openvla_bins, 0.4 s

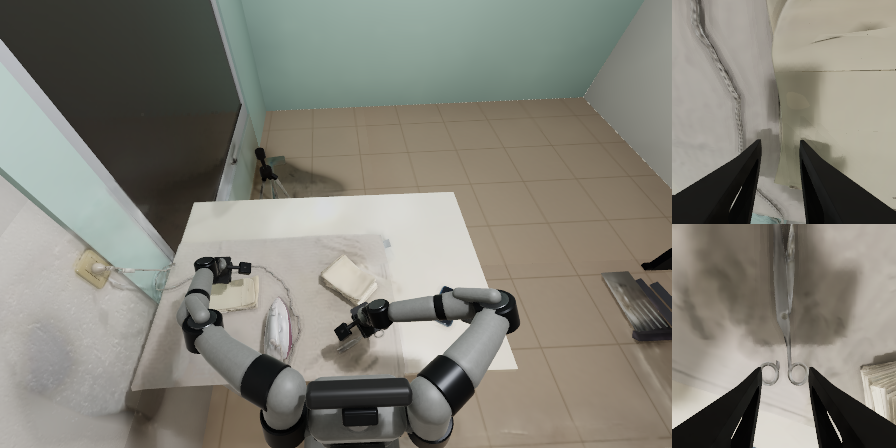R 101 358 1069, 3 63 78, -49 -67 56, 38. L -426 212 1214, -6 51 86, 8 86 -50, 31. Camera 1129, -3 -62 -79

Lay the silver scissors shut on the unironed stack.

131 136 140 128 128 128 110 127 110 94 128 128 128 90
